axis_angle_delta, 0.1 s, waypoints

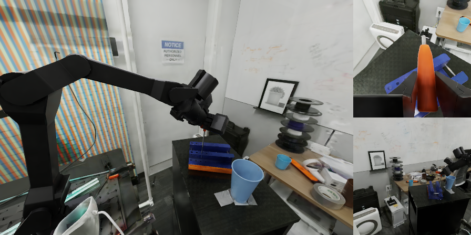R 508 20 221, 71 31 -64, 39 -92 -1, 15. Camera 200 -313 453, 43 80 -42, 88 -48 -1

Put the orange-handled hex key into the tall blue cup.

position: 0.2 -0.3 5.0; rotation: -0.23 -0.95 0.20 0.5; gripper: 0.0
